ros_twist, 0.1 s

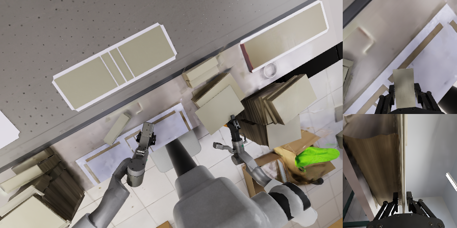R 177 -341 70, 98 -18 0, 0 -1 100, 16. L 313 84 63, 15 -33 -93, -65 -74 16, 37. Camera 522 8 810, -23 -9 -97, -44 -88 19

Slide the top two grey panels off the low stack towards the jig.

right_twist: {linear: {x: 0.001, y: -0.009, z: -0.005}, angular: {x: -0.04, y: 0.00, z: 0.37}}
right_gripper: {position: 0.017}
left_twist: {linear: {x: -0.045, y: 0.018, z: -0.039}, angular: {x: 0.10, y: 0.04, z: 0.63}}
left_gripper: {position: 0.033}
